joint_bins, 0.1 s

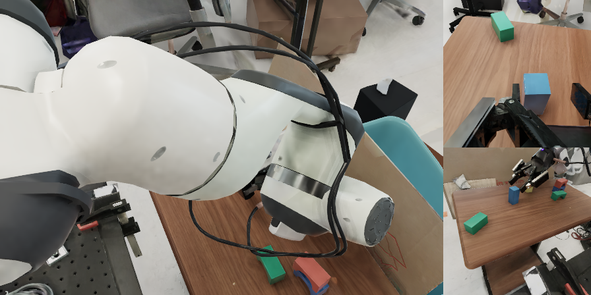R joints -21 51 17 -93 42 113 42, 610 117 62, -17 81 -55, 98 21 1, 57. Camera 373 -326 727, 24 59 -77, 93 -38 0

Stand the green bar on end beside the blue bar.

130 121 129 125 125 125 129 172
